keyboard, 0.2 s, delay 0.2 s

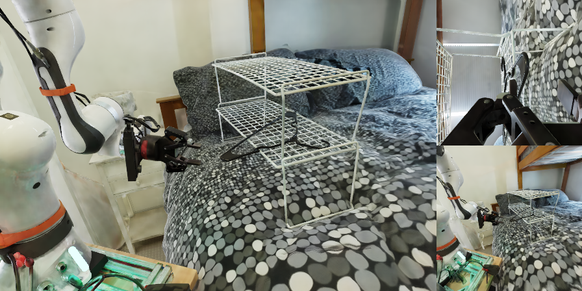R -100 324 642, 96 18 -21, -18 98 2, 51. Camera 490, -5 43 90, 99 12 0

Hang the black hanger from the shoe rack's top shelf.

> x1
